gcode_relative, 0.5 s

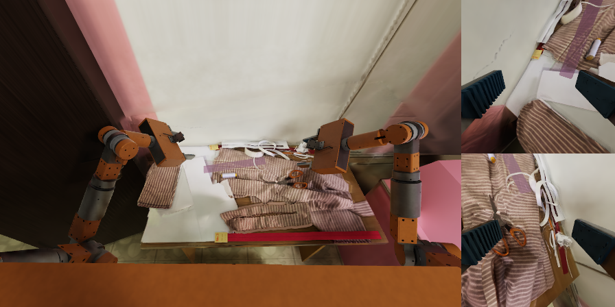R 517 -265 151, 46 39 -80, 88 -31 36, 88. L 553 171 140, 53 -43 -73, -81 -51 -29, 88. Base. Camera 60 -1 699, 64 0 -77, 1 -100 0

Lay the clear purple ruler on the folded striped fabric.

T1 G91 G1 X3.1 Y8.7 Z-64.4 A-13.3 B21.3 C19.7 S88.0
